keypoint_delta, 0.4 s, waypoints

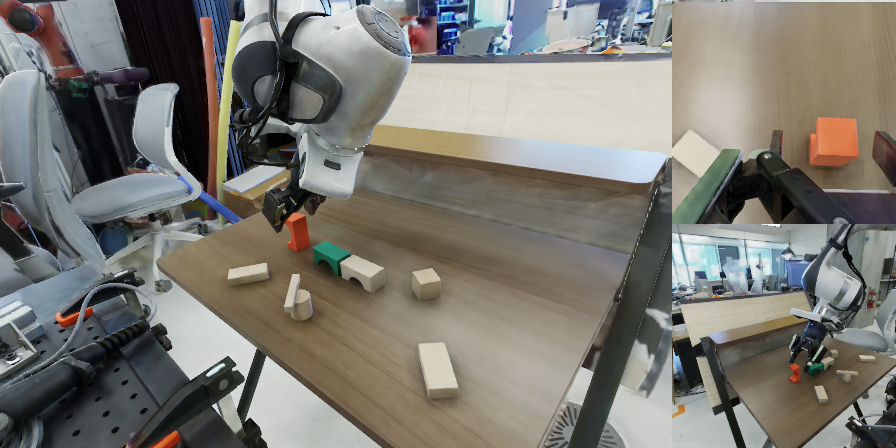R -101 271 579, -44 78 45, 70 -1 71, 70. Camera 334, -5 45 89, 99 10 0

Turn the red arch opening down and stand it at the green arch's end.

R510527498490480521487483511
